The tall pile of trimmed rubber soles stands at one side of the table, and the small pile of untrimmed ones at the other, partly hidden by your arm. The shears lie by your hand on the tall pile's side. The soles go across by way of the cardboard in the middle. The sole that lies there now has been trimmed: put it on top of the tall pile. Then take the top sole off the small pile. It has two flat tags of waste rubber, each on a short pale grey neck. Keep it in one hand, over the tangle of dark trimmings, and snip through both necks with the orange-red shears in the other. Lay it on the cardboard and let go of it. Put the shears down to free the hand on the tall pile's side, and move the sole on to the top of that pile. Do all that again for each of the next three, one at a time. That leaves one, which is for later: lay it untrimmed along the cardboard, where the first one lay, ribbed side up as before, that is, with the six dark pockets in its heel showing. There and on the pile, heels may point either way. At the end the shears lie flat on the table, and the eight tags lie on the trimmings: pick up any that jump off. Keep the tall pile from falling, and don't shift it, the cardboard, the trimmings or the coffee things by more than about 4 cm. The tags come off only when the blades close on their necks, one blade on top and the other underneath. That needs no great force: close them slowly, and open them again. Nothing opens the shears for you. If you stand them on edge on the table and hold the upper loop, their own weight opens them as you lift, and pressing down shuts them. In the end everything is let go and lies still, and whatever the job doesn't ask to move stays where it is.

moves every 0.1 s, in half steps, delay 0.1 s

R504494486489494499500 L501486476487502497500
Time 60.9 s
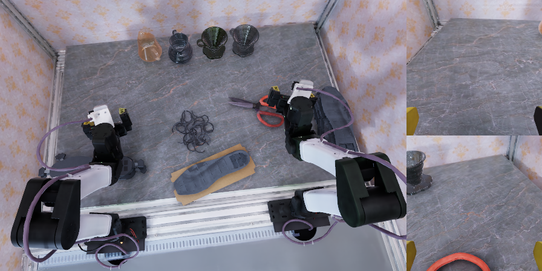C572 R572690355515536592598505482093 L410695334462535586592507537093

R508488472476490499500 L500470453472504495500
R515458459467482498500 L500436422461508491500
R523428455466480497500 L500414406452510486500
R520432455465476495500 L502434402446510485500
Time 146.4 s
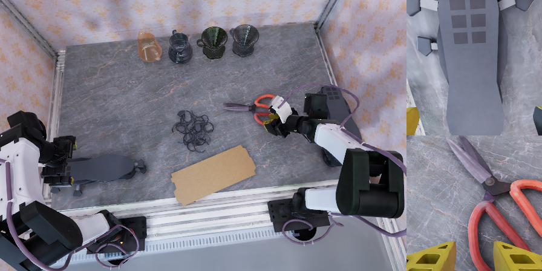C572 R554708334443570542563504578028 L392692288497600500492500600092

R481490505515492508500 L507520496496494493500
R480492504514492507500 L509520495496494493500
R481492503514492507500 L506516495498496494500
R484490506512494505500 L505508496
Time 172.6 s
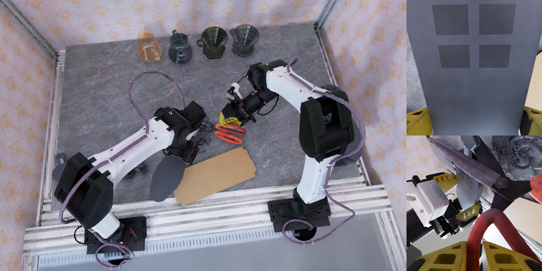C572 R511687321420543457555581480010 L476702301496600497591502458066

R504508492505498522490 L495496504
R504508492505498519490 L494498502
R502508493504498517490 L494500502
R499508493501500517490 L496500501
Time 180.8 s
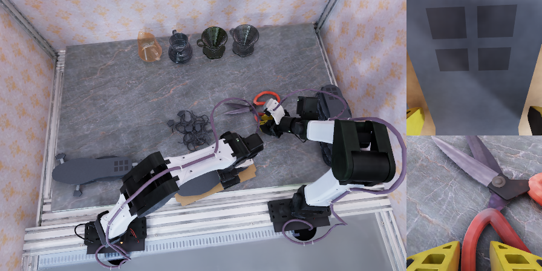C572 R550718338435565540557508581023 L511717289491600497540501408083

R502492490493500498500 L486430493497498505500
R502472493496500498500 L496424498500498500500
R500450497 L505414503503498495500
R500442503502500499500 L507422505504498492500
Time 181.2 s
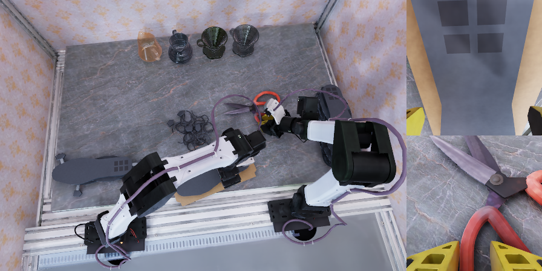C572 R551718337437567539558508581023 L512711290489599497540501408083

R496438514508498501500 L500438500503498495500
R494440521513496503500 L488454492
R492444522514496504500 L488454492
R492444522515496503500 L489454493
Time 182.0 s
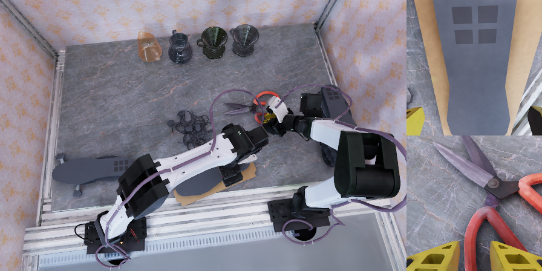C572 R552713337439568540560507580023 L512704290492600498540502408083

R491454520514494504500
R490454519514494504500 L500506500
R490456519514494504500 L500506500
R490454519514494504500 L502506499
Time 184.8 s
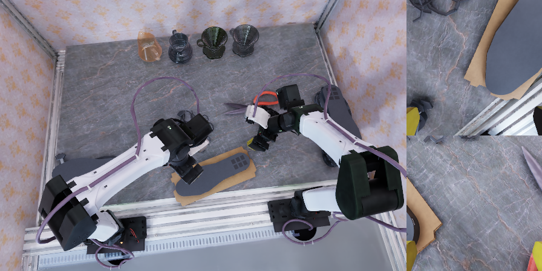C572 R538705322447584511529507595092 L477689290497600501573503431092

R499508464497482474500 L422474500501474502500
R491504461495478473500 L403472500500468503500
R497504471496482477500 L424476496500476503500
R498504470498484476500 L427474496501478502500
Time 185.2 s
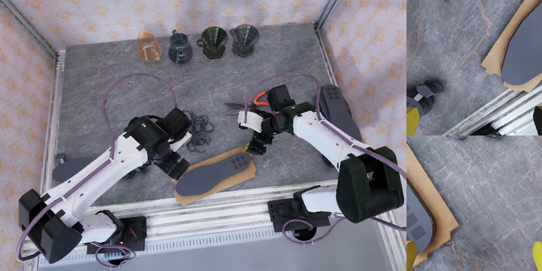C572 R534704317452588504519506598092 L466685291499600503581503442092

R497506466498482473500 L421476496501476502500
R491506458498478470500 L407472497501470502500
R489502459500476469500 L402466498501470502500
R494502461500478469500 L404468497501474502500
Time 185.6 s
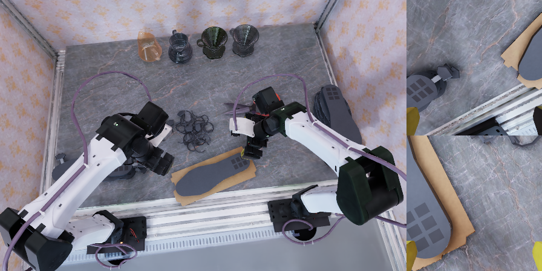C572 R530703312460591499508504600092 L455680292500600506589503455092

R494504461502480467500 L405470496501476502500
R495506460502480467500 L405470496501478502500
R496508461500480466500 L407468494501478502500
R498508463500482466500 L410466495503480500500
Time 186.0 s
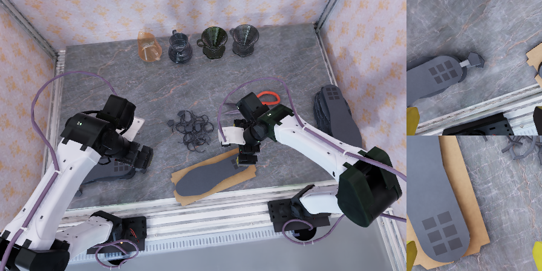C572 R524701306468595496492501600092 L440676293499600508596503473092

R508512478500492472500 L442472496503490500500
R509518474500492469500 L443466498506492501500
R507520471502490467500 L436462496508488501500
R497516466503486466500 L418456495510480499500
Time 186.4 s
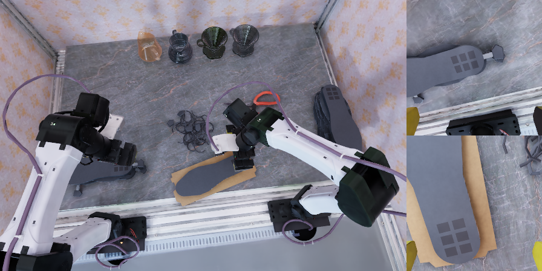C572 R520700301476597496482500598092 L429673293497600508599504485092

R504516476503492472500 L441462495507488499500
R506516479504494471500 L444462495507492499500
R506516479506492469500 L444466495506492501500
R502516477506490469500 L437464493506488501500
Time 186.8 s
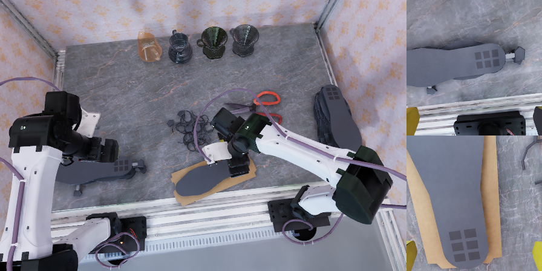C572 R516699296483598496472499596092 L418669292495599511600505497092

R503516479505492472500 L446468495506490501500
R515516490504498473500 L466476497
R517516496504500476500 L473480499504498499500
R517516496504500476500 L476482499503498497500
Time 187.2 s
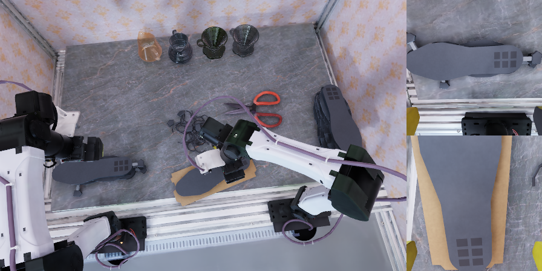C572 R513699292488599497465498594092 L409665291493599513600507506092

R516518494505498478500 L474482501
R516518494505498478500 L478484502503500497500
R516518497503500479500 L484488503502500496500
R517516499503500479500 L485490504
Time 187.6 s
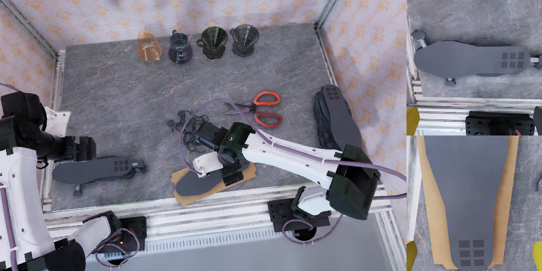C572 R512698290491600498462498592092 L405663291491599514599508510092

R516516500503500479500 L484488506502500496500
R517518499503500479500 L484488506505500496500
R518518500505502481500 L491490505
R523518502505504481500 L497492505503502495500
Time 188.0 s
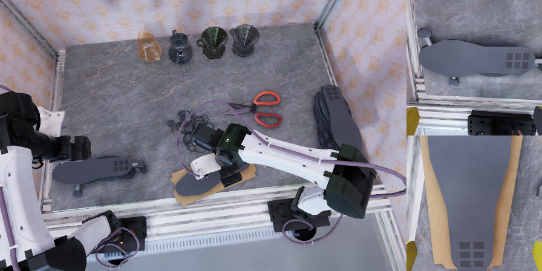C572 R510698290493600498460499591092 L402662290490599513599508513092

R524518504503504482500 L501492507503504495500
R524518506503504482500 L501492507503504495500
R524518506503504482500 L501492507503504495500
R524518506504504483500 L501492507503504495500
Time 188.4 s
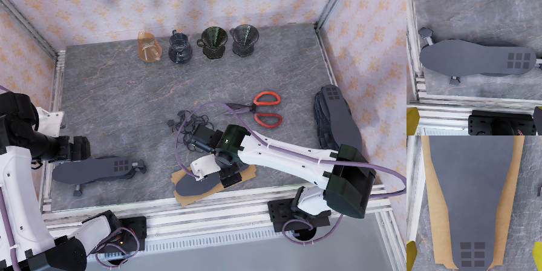C572 R510698289494600498460499591092 L402662290490599513599508513092

R519514505504504486500 L502494506
R513510503502502490500 L504498505
R510506499501502494500
R504504499
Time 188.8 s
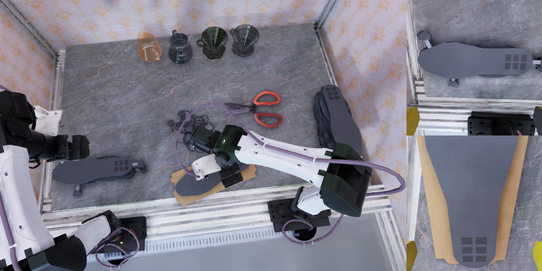C572 R513700290499600500461500592092 L402661291493599515599506512092

hold
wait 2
R487516503502498506500
R474532509505496512500
R477556506505496509500
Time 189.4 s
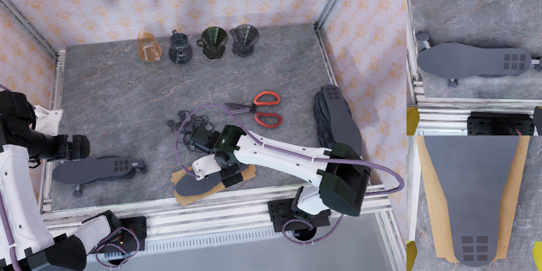C572 R513701290500600500461500592092 L403661291493599515599505511092

R481574503502496506500
R487572500501494504500
R487562503502496506500
R485548504504496507500
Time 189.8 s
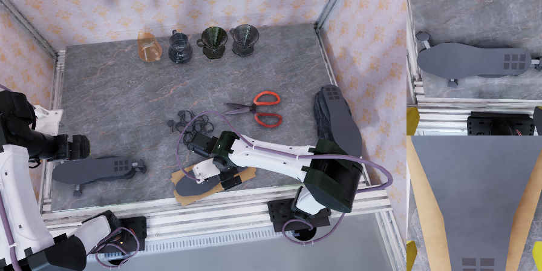C572 R513710289503600499461502592092 L403661291493599515599505511092

R485540504504496507500
R490534503502496506500
R494528502
R494522502501498504500
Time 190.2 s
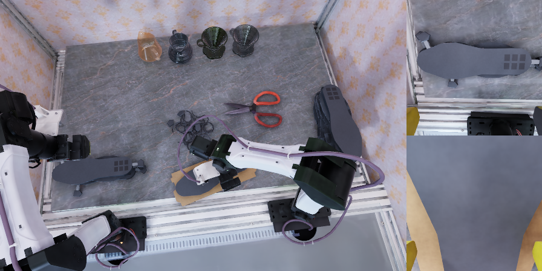C572 R513715289503600499460502592092 L403661291493599515599505511092

R493516504501498504500
R493512504502498506500
R491510505502498506500
R493508504502498506500
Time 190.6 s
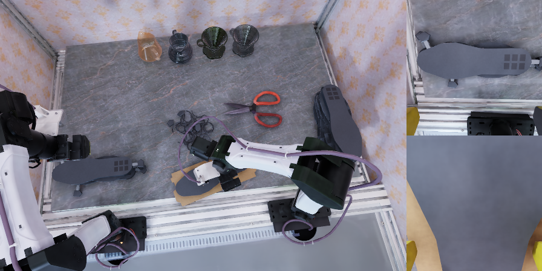C572 R513717289503600499460502592092 L403661291493599515599505511092

R493508504502498506500
R494508502501498504460
R494504502501498504460
R497502503500498503460
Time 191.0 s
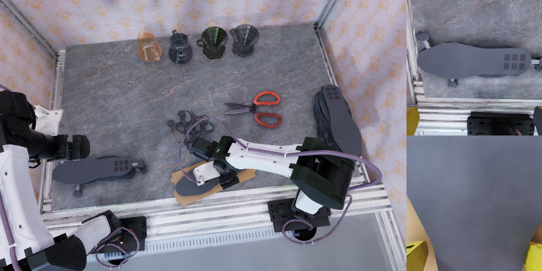C572 R513717289502600500460501592069 L403661291493599515599505511092

R497502500500498503460
R500502500498498501460
R499502498498498501460
R506500495497498497490
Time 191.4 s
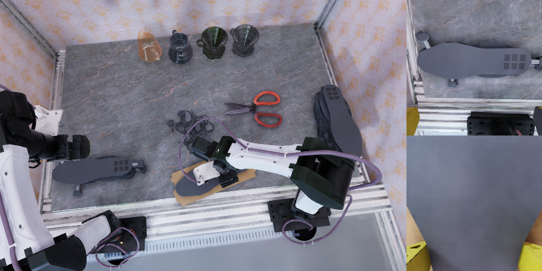C572 R513718289502600500460501592065 L403661291493599515599505511092

R514500491496498495490
R521488488495498491490
R528476484493498488490
R523448486494498490490
R518422490495498494490
R503404497499498498490
R484396508503500510490
R487420506504500507490
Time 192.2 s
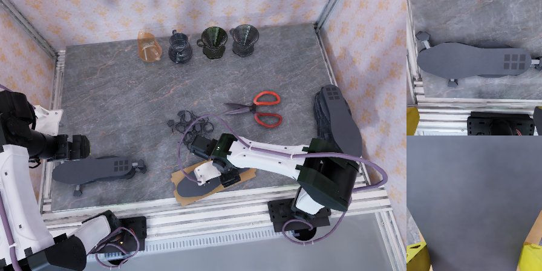C572 R513711289503600499459502591065 L403661291493599515599505511092

R500446500
R508464494
R507466496
R503466497
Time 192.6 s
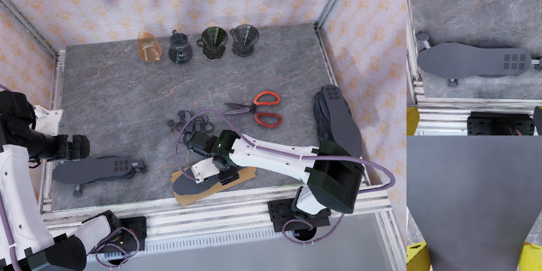C572 R512707289501600500459500591065 L403661291493599515599505511092

R502470499
R503478497
R505490496
R503498497
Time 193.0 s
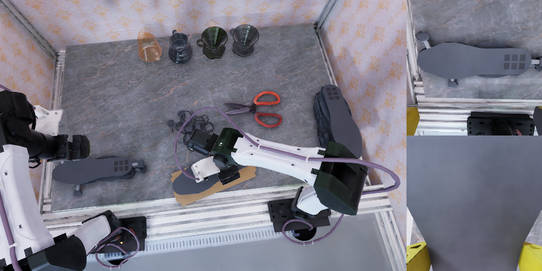C572 R512703290501600501459500591065 L403661291493599515599505511092

hold
hold
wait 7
R512492514497512497490
R525482526496522493490
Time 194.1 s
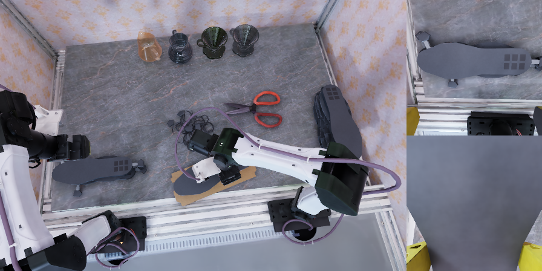C572 R513703289502600500459501591065 L403661291493599515599505511092

R533472548496536493490
R541468565495546491490
R537478547495536491490
R538482546494536490490
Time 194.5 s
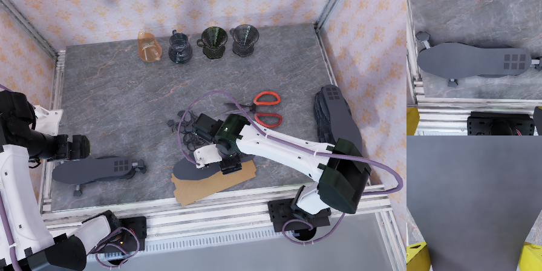C572 R515697298500600501474499597065 L403661291493599515599505511092

R543486548491540489490
R537490542491534489490
R548492546492536491490
R560492541491536489490
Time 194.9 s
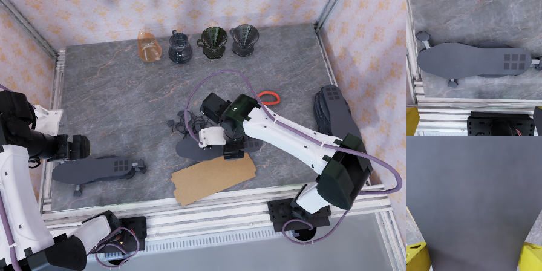C572 R519692307500600501492499600065 L403661291493599515599505511092

R563492538491534489490
R570488546491538492490
R570490546491536492490
R572490546491536492490
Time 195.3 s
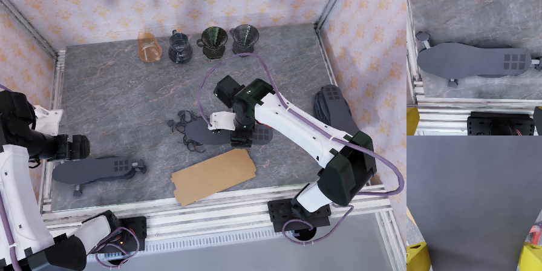C572 R527688315501600501510499600065 L403661291493599515599505511092

R574492545491536492490
R577494542492534494490
R579496541492534494490
R583498535491534495490
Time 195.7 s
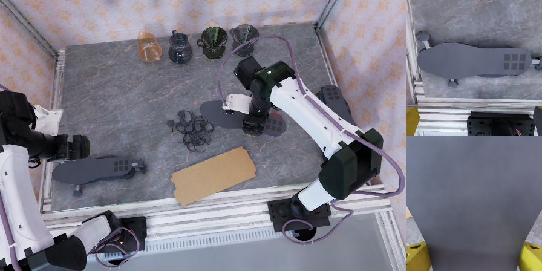C572 R538683324501600501529499596065 L403661291493599515599505511092

R587502529489534493490
R590504521488532495490
R566510510488522495490
R566510510489520496490
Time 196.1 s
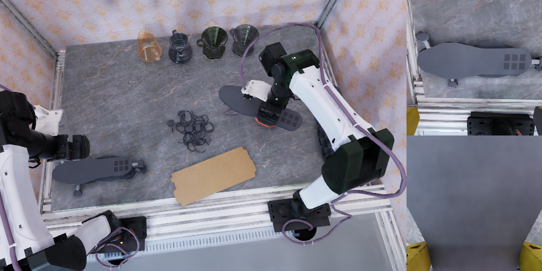C572 R551681330501600501546499589065 L403661291493599515599505511092

R570508515489522496490
R583506522492526496490
R569508518492520496490
R570512509490520498490
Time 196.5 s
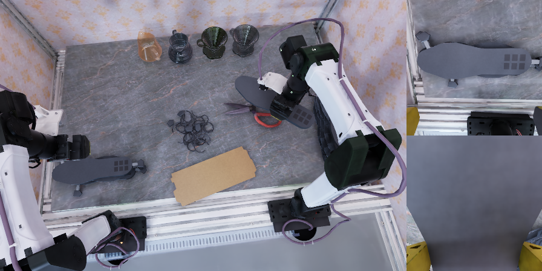C572 R562680334501600501559499581065 L403661291493599515599505511092

R573512507490520498490
R586512509490526498490
R596514503490530498490
R596516496490530498490
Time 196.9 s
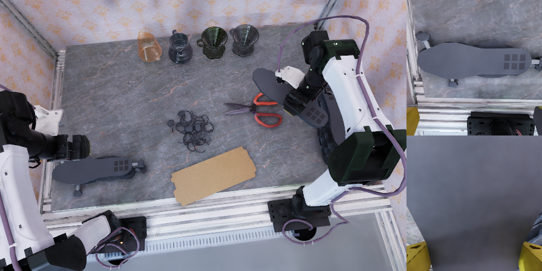C572 R574679336501600501570498571065 L403661291493599515599505511092

R589518488489528499490
R589518485489530499490
R591520487489532499490
R587520485490530501490
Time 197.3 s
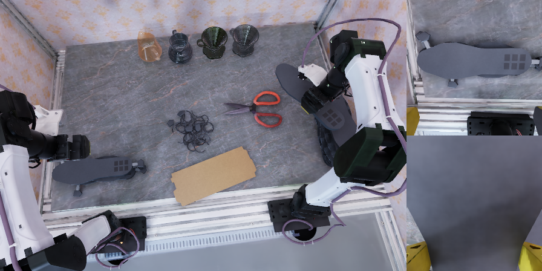C572 R588679336502600500582499557065 L403661291493599515599505511092

R587518482490534501490
R589518478490538501490
R570518481490532501490
R572520477491536502490
